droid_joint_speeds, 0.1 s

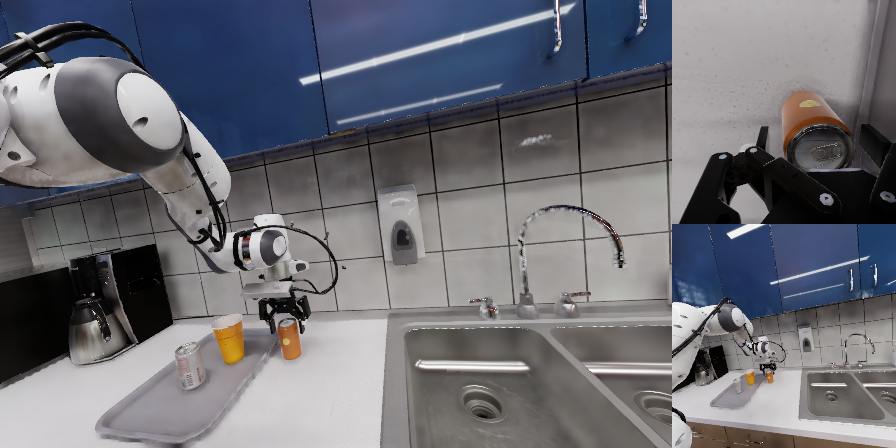R joints 0 34 3 -99 -2 133 2, 670 38 74, 0 0 -100, 0 100 0, 86. Camera 44 -309 431, 97 24 -9, 23 -96 -15

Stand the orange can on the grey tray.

[-0.02, 0.00, 0.02, 0.00, 0.00, 0.01, -0.06, 0.46]
